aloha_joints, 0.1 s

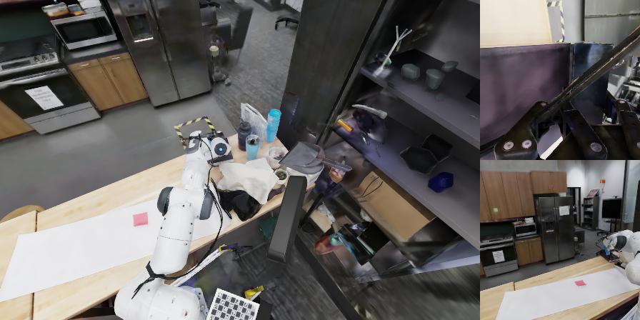R joints -49 74 13 -52 55 168 12, 670 -632 58, 72 -30 -63, 58 -25 78, 39. Camera -149 -203 1116, 45 -35 -82, -62 -78 0
[-0.856, 1.286, 0.220, -0.914, 0.951, 2.931, 0.204, 0.47]

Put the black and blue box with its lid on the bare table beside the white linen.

[-0.855, 1.289, 0.209, -0.913, 0.948, 2.936, 0.213, 0.00]
